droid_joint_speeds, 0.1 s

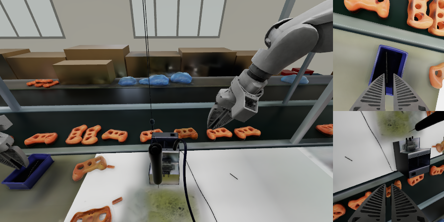R joints 86 -62 -155 -127 -1 23 47, 302 -156 240, 27 26 -93, 18 93 31, 12. L joints -64 74 161 -60 -87 67 -32, 240 632 84, 8 -9 -99, 24 -97 11, 19. Base. Camera -116 27 579, 84 -1 -54, -1 -100 0

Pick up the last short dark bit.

[-0.34, 0.17, 0.04, 0.15, -0.78, 0.33, -0.47, 0.89, 0.00, 0.00, 0.00, 0.00, 0.00, 0.00, 0.00, 0.83, 0.000, 0.000, 0.00]
